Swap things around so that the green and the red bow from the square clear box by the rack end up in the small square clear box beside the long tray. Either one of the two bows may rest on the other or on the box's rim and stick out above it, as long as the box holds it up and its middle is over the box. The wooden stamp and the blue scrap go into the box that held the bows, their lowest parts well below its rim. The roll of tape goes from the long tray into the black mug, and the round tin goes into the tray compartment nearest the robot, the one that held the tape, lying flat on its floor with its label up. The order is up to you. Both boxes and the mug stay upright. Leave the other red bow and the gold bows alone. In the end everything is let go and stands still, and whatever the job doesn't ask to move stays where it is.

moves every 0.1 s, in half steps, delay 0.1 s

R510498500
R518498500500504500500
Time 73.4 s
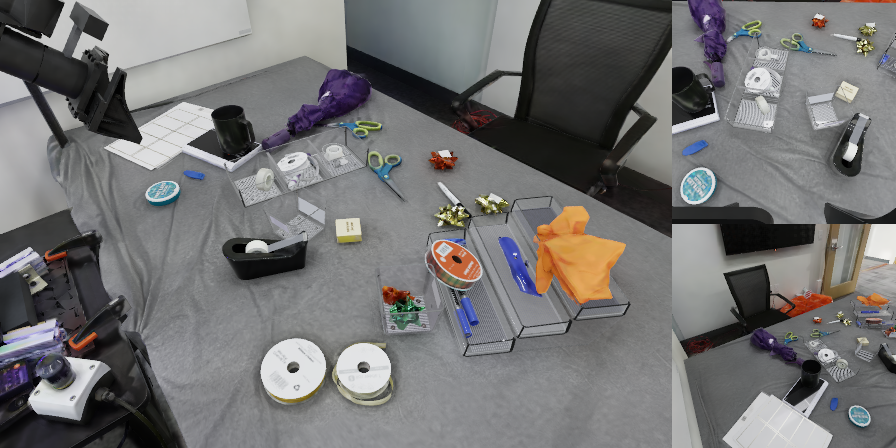C541 R410587411560568543558500419074

R546496501500508500495
R572500498498512502495
R610512493498520504492
R630522489496522506500
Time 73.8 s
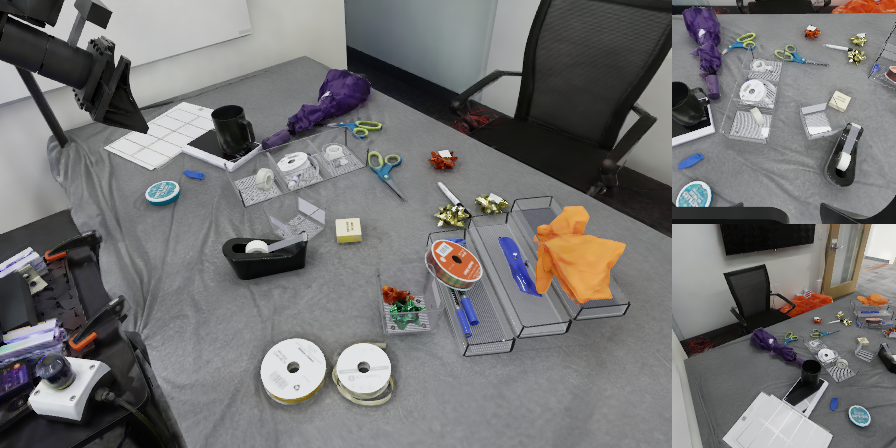C541 R417583412563566542555500416067

R645532479496524506491
R651536474498524506500
R651544462498524504491
R651552456498524506500
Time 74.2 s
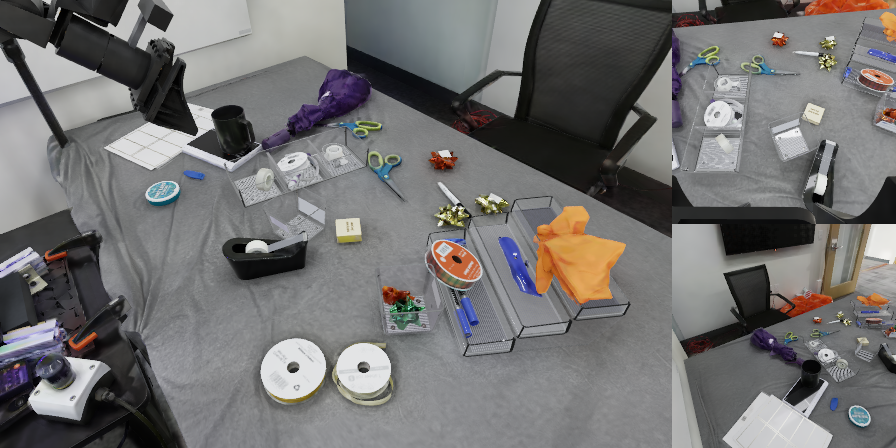C541 R440584408567566532543500410055

R645562445498522506491
R641570439498522506500
R632582429498522506491
R628588423498522506500
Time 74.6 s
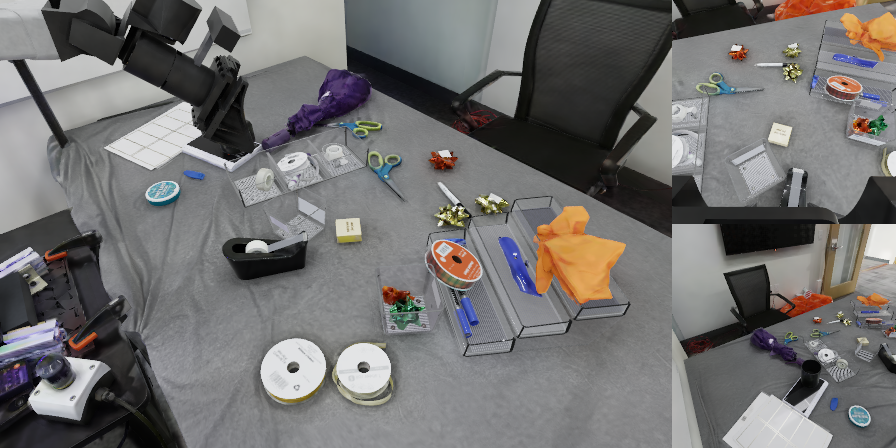C541 R463590399571566522529500404045

R620596417498520506491
R614602411498520506500
R604608402498520508486
R596612400500520508492
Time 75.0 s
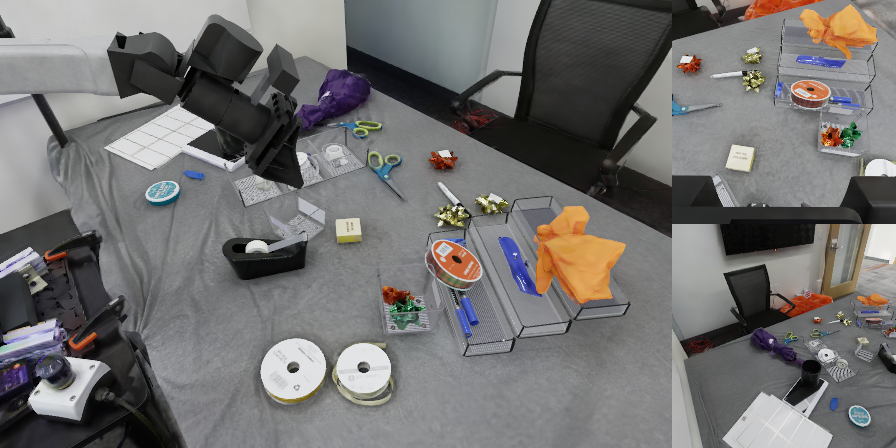C541 R483600385574566513517500401032

R580610404500518508494
R566610412500516508505
R548598429500512508500
R537590443500508508500
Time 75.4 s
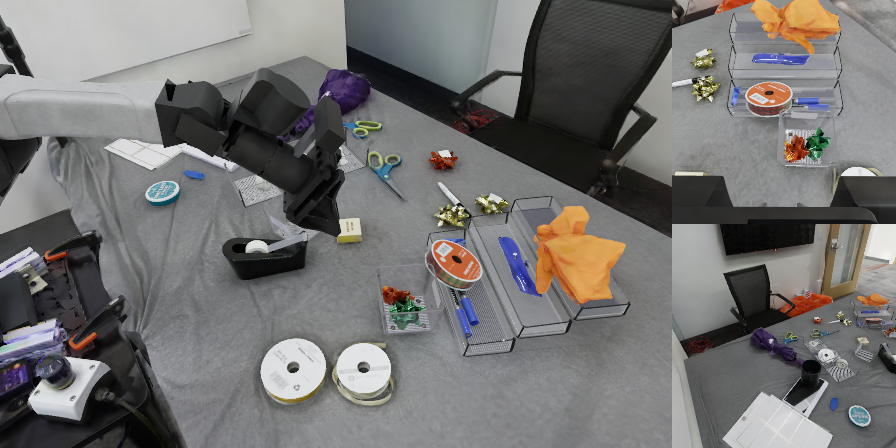C541 R495611370574567504506500400025

R525576461500506508500
R519564472500504506500
R508556484500500506500
R504552488500500508500
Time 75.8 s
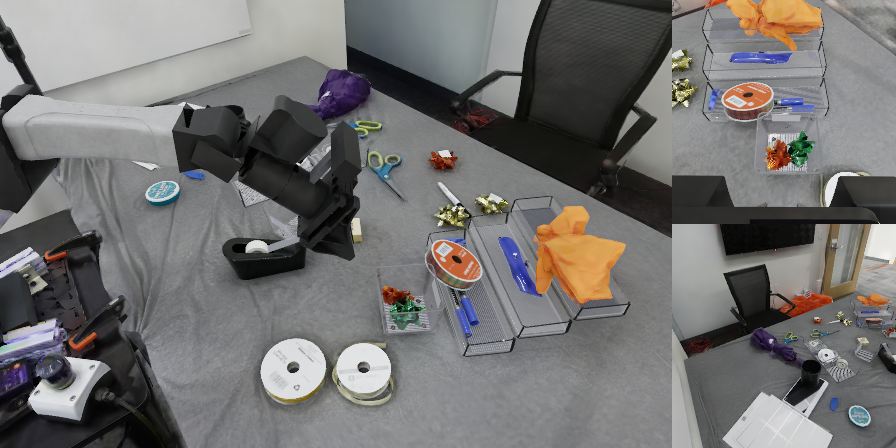C541 R499616364575567502502500400025

R502554492500500508500
R500556492500500510500
R498558492500500510500
R498558492500500510500
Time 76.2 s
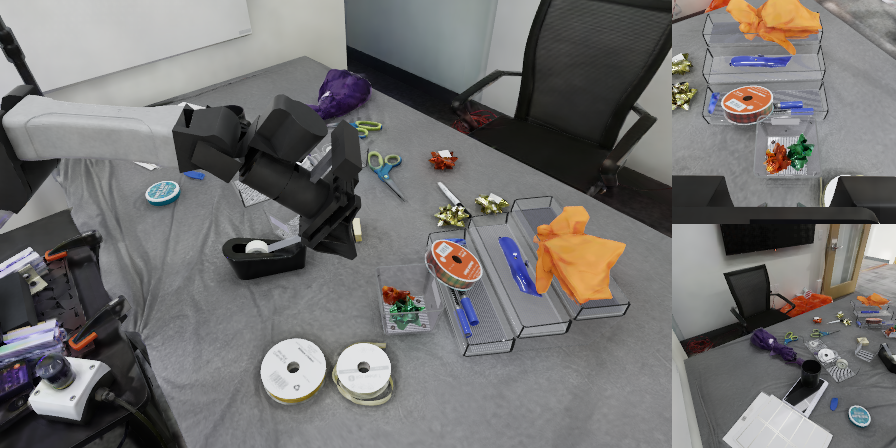C541 R500615364575566502502500400025

R498552492500500510500
R496540492500500508500
R496520496
hold
